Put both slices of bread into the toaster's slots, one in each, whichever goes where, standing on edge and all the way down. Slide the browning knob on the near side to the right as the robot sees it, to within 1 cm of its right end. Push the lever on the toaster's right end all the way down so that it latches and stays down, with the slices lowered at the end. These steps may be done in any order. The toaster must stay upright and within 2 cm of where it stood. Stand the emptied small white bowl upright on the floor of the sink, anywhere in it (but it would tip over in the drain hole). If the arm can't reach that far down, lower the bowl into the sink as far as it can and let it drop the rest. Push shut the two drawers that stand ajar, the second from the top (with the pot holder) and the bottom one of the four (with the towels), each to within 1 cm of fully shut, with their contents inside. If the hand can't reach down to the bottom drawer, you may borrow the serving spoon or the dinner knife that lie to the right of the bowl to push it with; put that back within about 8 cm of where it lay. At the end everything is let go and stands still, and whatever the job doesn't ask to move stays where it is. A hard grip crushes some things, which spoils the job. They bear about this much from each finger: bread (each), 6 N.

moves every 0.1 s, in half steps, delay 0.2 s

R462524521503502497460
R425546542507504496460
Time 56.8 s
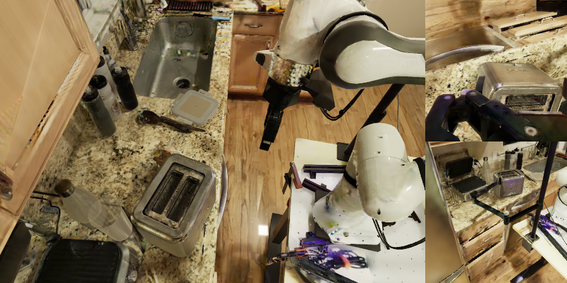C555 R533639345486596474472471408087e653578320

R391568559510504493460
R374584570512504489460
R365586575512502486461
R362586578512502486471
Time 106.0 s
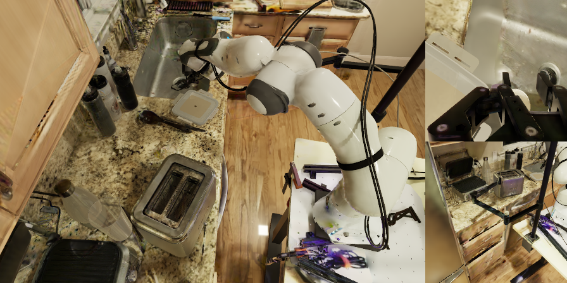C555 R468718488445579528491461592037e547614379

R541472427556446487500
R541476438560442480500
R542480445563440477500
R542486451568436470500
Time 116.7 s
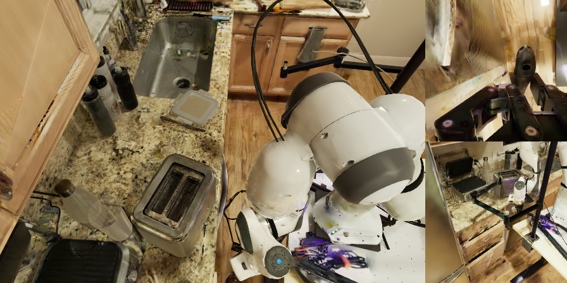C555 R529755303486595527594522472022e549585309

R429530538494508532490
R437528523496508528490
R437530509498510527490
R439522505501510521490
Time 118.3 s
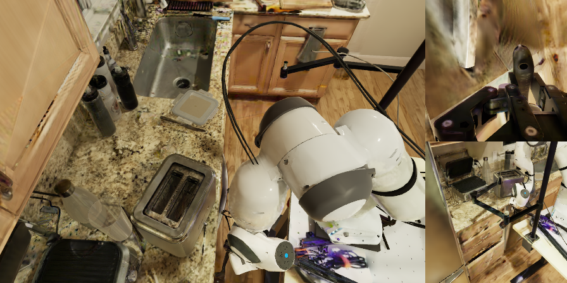C555 R517764308465590525585541469023e541594308

R506498500
R506498500
R506498500
R506498500
R506498500
R506498500
R526522517507496478490
R547546530513492458490
R540596517522480456490
R527642494527470461490
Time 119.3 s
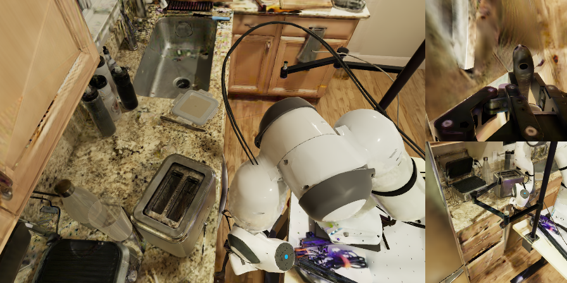C555 R518764310470591528587539468023e539597307

R516680477525466471490
R515704469522464477490
R512714475518458481490
R509716478513454485490
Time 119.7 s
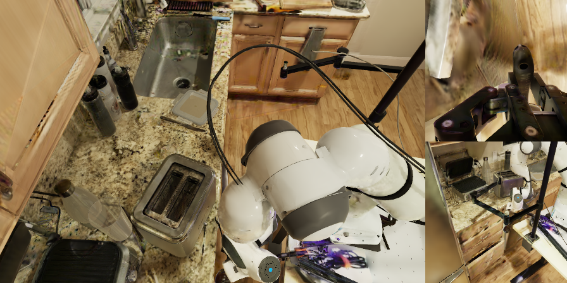C555 R519781310478590537593531482023e534611301

R512714481506456483490
R515712478501460483490
R522710480488476478490
R528710480480492475490
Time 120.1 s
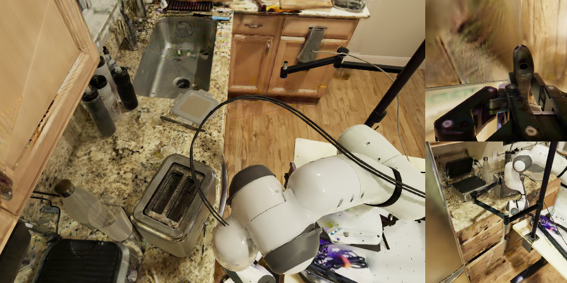C555 R518807307475589539596527499023e529637296

R516676482475518482490
R502642487473538492490
R495590491480536499490
R495552491486528505490
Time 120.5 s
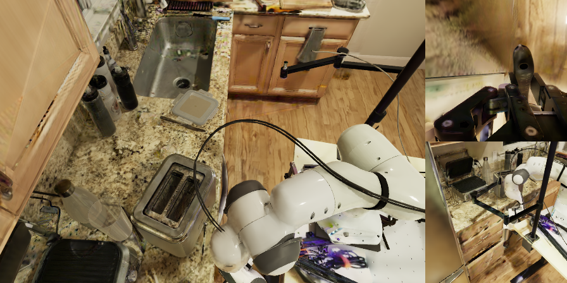C555 R516832305481592535596525488023e528659301

R496528490491520508490
R488516490495514513490
R482514489498510513490
R479516492499506514490
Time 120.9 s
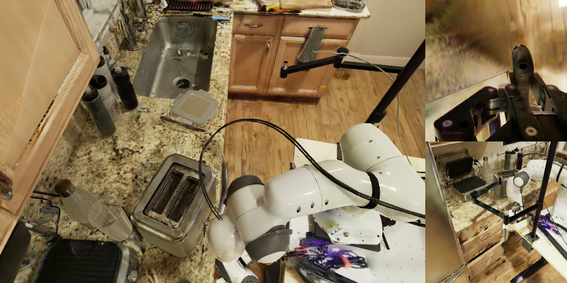C555 R516835305482592533593527475023e528665306

R483516494500502511490
R490516495500500508490
R497514497
R504514496
